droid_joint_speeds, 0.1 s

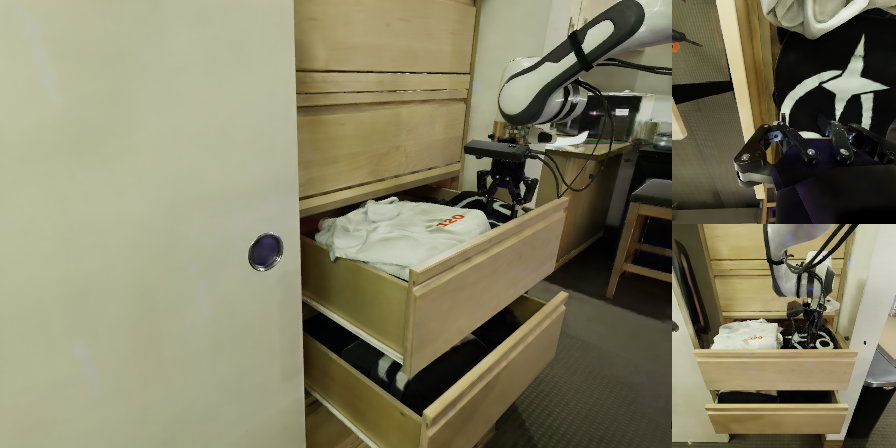R joints -31 21 14 -110 -5 130 78, 588 -195 431, -1 3 -100, 100 -3 -1, 59. Camera 177 708 737, 70 -63 -35, -67 -75 0

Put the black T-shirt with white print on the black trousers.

[0.01, 0.00, -0.01, 0.00, 0.01, 0.01, -0.01, 0.32]
